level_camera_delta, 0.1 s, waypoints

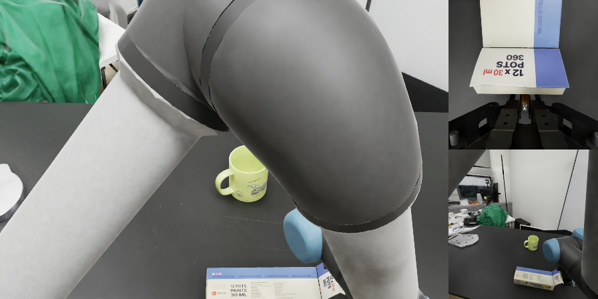R 234 793 449, 0 100 0, -1 0 100, 8. Camera 821, 0 70 71, 100 0 0

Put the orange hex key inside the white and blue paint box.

R500499501500501500495
